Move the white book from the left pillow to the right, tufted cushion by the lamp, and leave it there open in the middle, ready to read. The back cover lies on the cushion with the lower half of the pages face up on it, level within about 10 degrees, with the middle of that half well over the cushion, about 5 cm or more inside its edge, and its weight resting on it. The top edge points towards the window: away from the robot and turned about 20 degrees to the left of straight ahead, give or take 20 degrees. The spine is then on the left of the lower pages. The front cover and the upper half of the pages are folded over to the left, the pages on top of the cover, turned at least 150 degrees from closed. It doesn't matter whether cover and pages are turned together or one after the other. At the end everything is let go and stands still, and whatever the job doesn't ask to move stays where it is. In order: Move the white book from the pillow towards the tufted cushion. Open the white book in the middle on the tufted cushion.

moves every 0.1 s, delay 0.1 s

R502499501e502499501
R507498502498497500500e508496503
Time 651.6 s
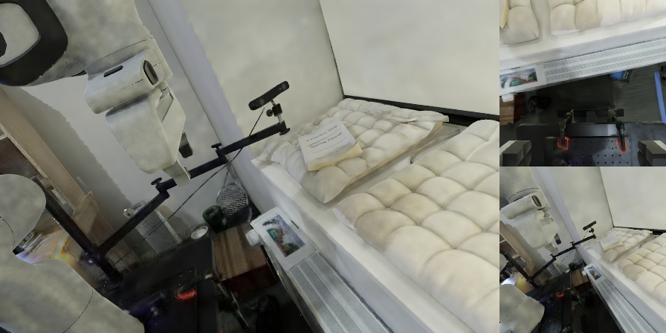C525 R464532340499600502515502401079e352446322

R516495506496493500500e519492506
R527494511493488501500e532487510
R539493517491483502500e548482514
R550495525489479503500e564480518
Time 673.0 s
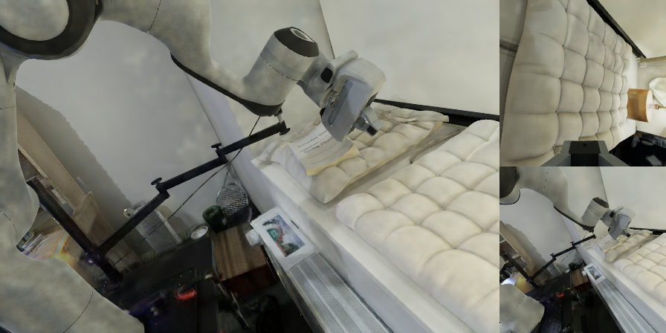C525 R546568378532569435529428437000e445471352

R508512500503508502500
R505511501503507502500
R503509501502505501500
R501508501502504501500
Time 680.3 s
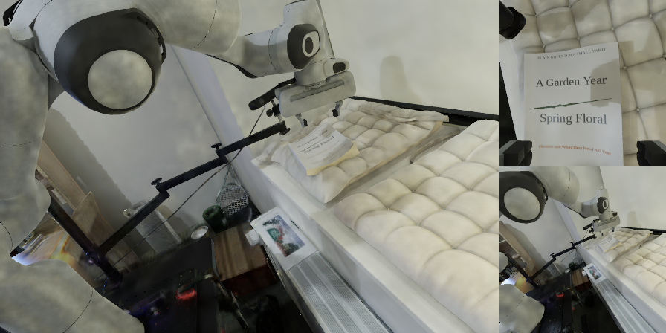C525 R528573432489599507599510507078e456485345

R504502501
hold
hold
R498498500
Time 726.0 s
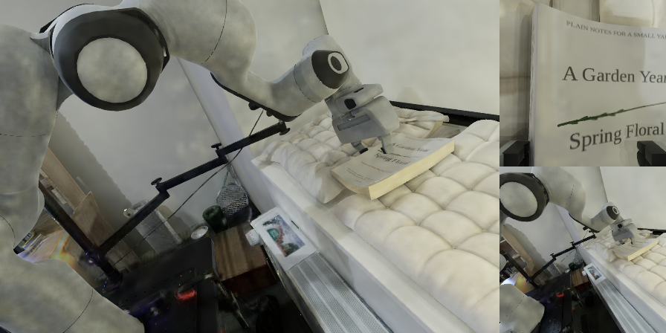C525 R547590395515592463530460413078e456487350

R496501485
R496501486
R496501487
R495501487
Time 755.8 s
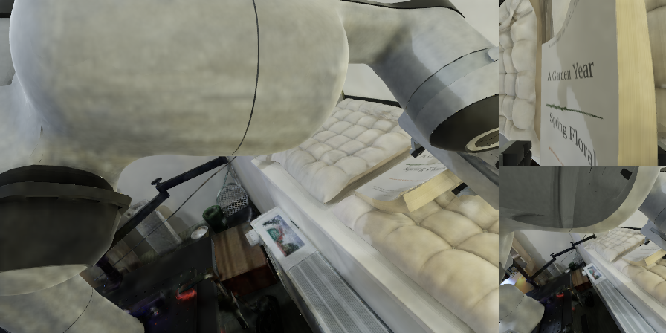C525 R557585356479582554529558424078e459500301

R504508484494501496500
R505502484492501496500
R505497484489501495500
R504490489484501492500
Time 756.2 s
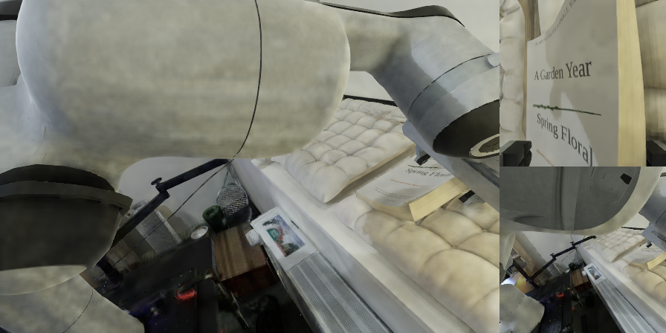C525 R558587353480584550530554421078e459499302

R501485495478501491500
R497487501474501490500
R492491504471501489500
R490496501478501492500
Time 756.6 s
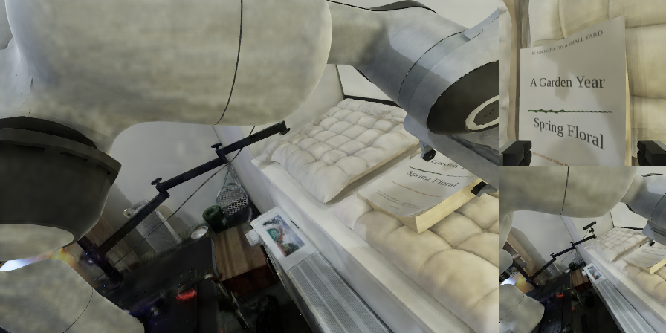C525 R561583353488593534534536413078e459494306

R489499497485501494500
R490501492492501496500
R492503488495501497500
R493504489496501498500
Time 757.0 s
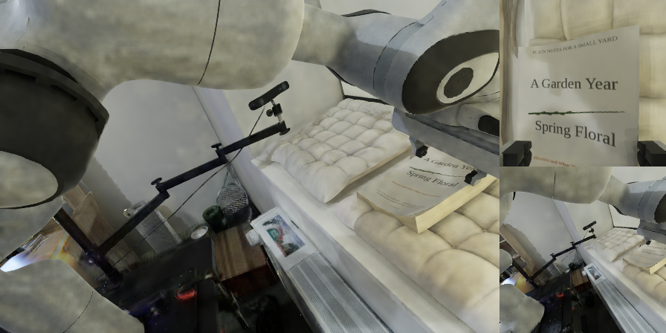C525 R560582354491597524535526410078e458489310

R493503492497501498500
R492503495497501499500
R491502499
R492502501
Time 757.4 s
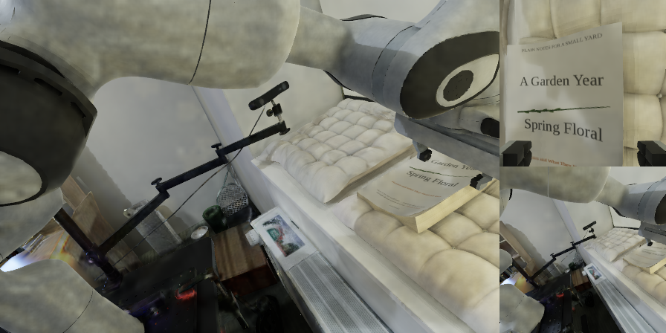C525 R559583352493597522534523409078e457488309

R495502502
R498502501
hold
R502501500
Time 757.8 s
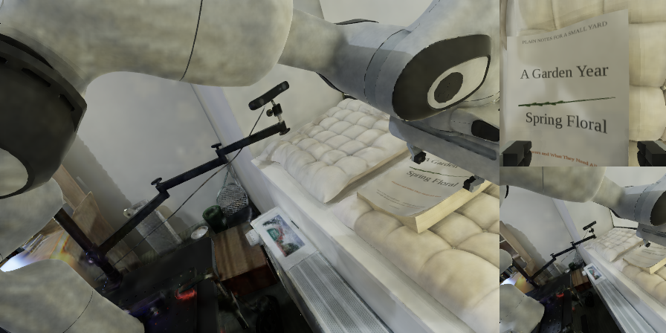C525 R558583352492598521534522409078e456486309

R502500500
R502500500
R502500501
R502500501
R502500501
R502500501
R502500501
R502500501
R502500501
R502501501
R501501501
R501501502
R500502502
R502509499
R504517497499499499500
R504522498
R503524499
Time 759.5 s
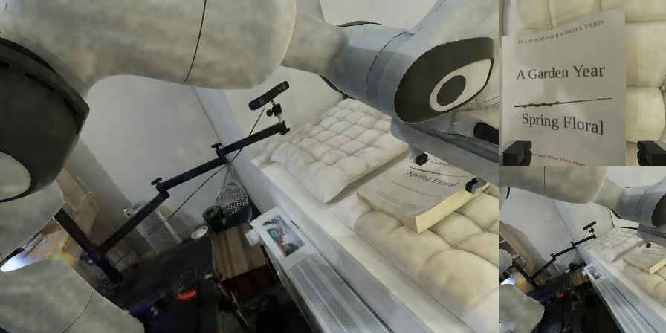C525 R558585351492598521534522409078e457488309

R501519505
R500513509
R498506514
R496503516
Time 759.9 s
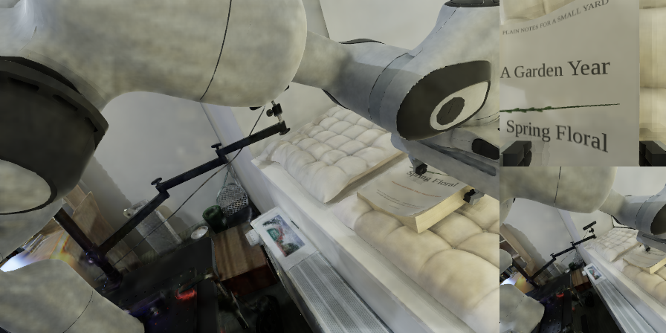C525 R558590354492597521535522409078e458490310

R494501518
R492501523
R489502526
R487502528
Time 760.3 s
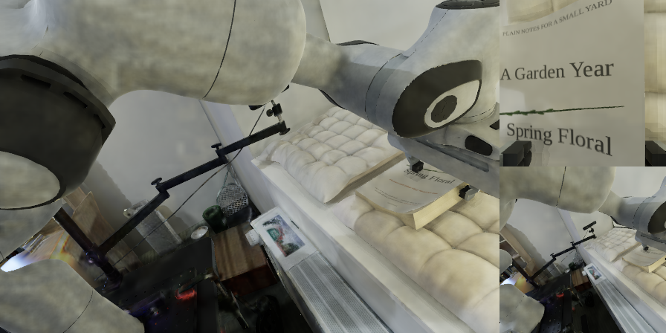C525 R558590357493598521535522409078e459490311

R485502528
R484501527
R482501526
R481501526
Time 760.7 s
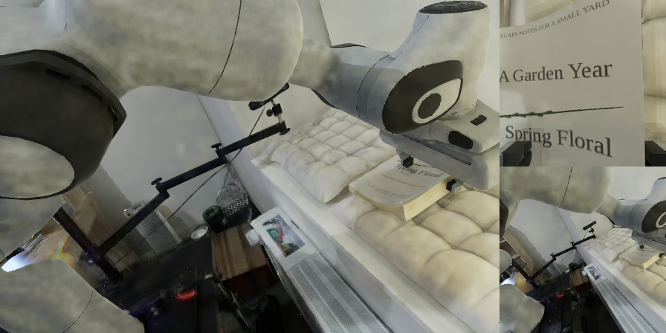C525 R556590363494598521536522409078e459490314

R480501527
R480501527
R480500526
R481500525
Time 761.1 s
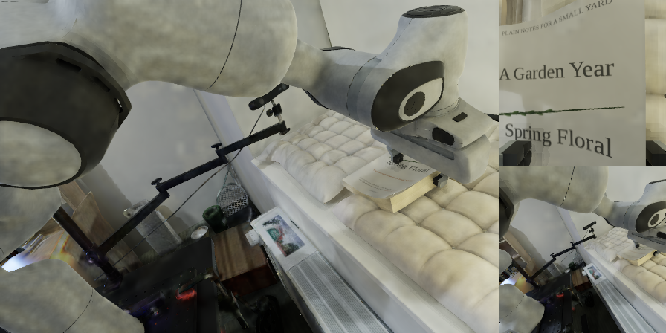C525 R554590369494598521536521409078e459489316

R483500519
R484500517
R485499514
R485499513
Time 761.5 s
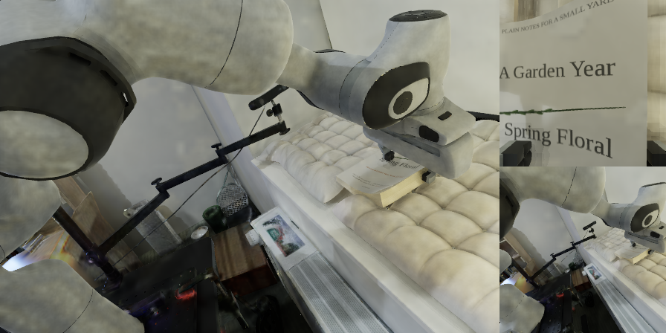C525 R552590374493598521536522409078e459489317

R485498513
R485498514
R485498515
R486497512
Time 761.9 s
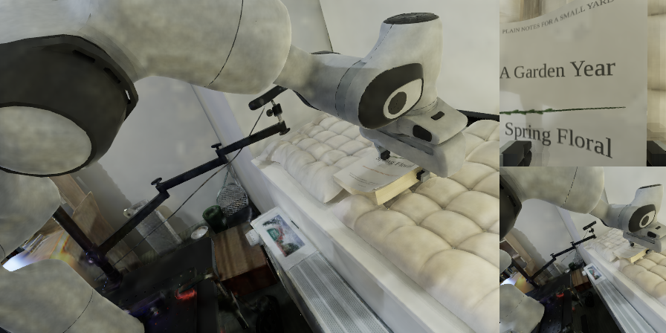C525 R551591377493598521536522409078e459488318

R488497509
R489497506
R490497504
R490497504
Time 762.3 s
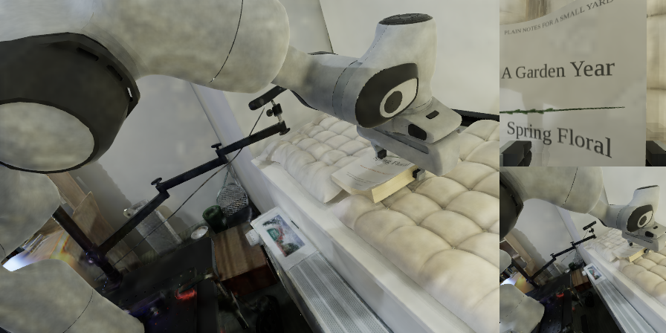C525 R551591378493598521536522409078e459488319

R490497503
R490498503
R492498502
R494499500
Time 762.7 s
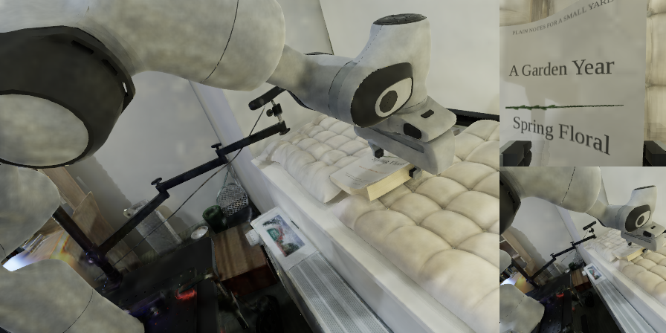C525 R549590379494598520535521409078e459487319

R497501499
R498501498
R499501498
R499501498
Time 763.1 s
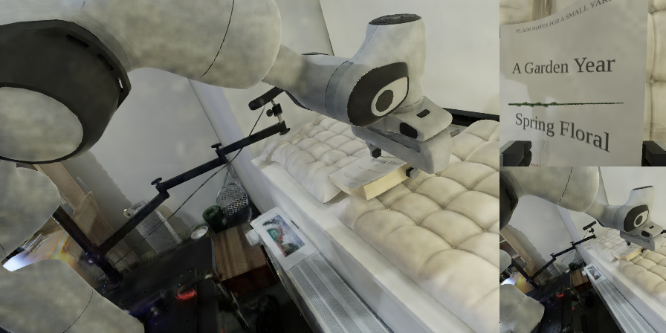C525 R548590379494598520535521409078e458486319

R501499497
R502497496500501501500
R503496496
R503495496
R502495497
R502494498
R501495500
R501496502
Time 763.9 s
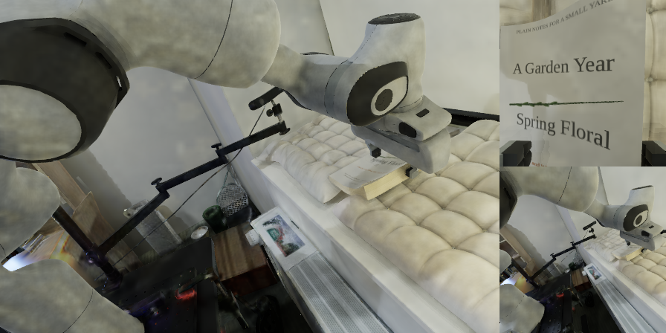C525 R548589379494598520535521409078e458486319

R500494503
R500493504
R500491505
R500489505
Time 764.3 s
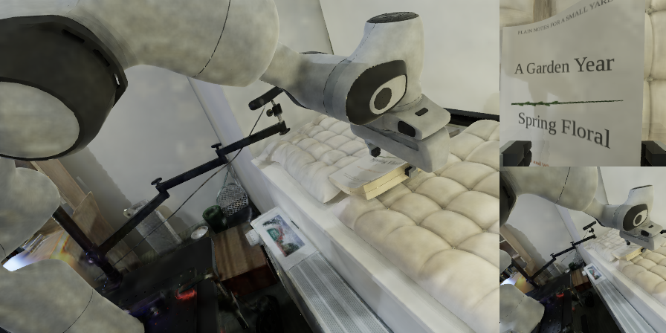C525 R548588379494598519535520408078e458485320

R500488505
R500487505
R500490505
R500492504
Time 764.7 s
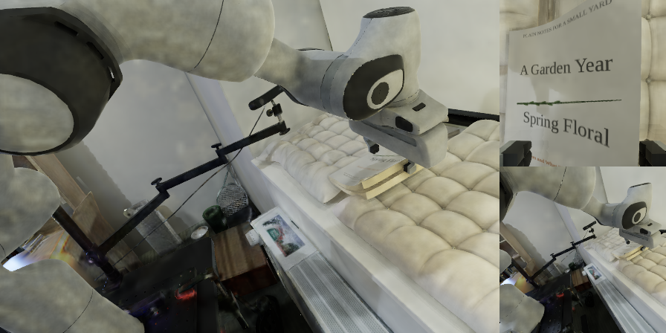C525 R548586380495598519535519408078e457484320

R500494504
R500495503
R500496503
R500496503
R500496503
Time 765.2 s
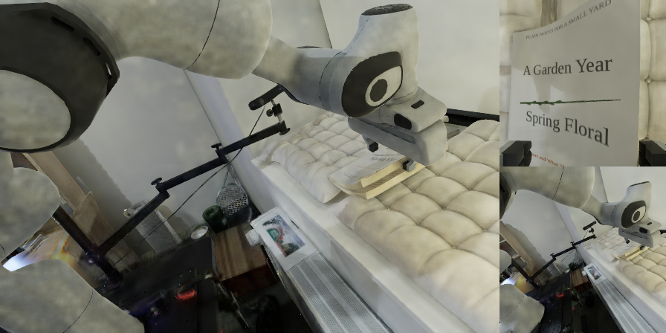C525 R548586380495598519535520408078e457483320

R501497503
R501499502
R501500502
R501501502
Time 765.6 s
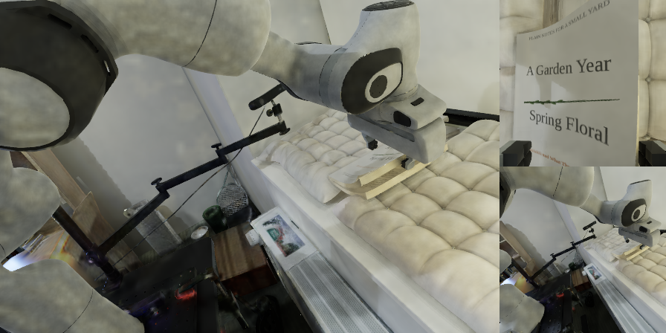C525 R548584381494598519534520408078e457483320

R501502501
R501502501
R501502501
R501502501
R501502501
R501503501
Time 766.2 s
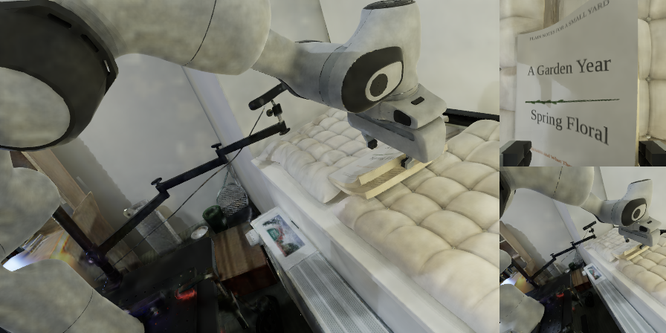C525 R548584381493598519534521408078e457483320

R501498503501500500500
R500494505
R499489508
R498485510
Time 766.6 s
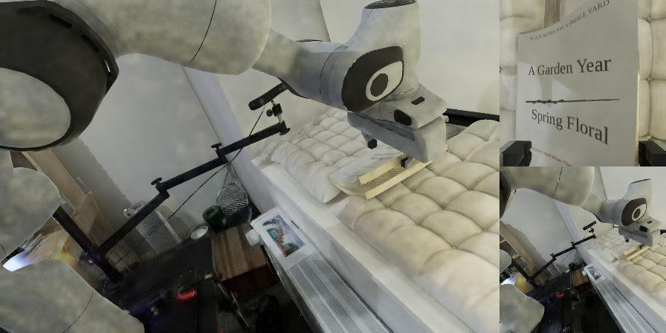C525 R548584381492598520534521408078e456483320

R497481513
R496477515
R495475518
R494474520
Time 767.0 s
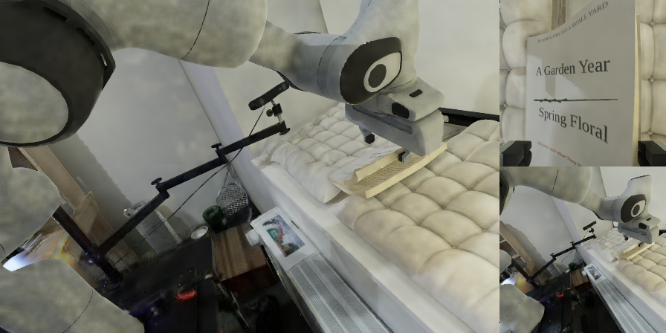C525 R547580383492598520534521409078e456481321

R493475522
R492477523499502498500
R492479524498503498500
R491481525498503497500
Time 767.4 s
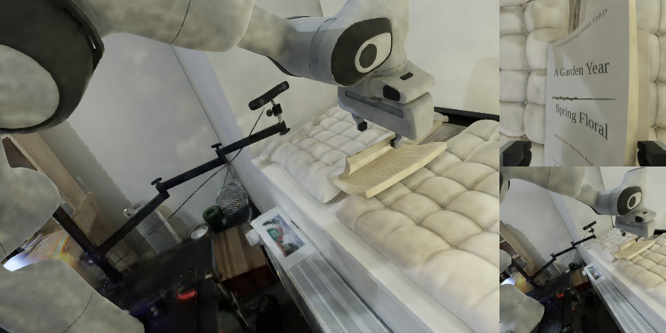C525 R546573386491598520535521409079e454478322

R492488520499503498500
R494494515499502498500
R496500509500503498500
R497503505500503498500
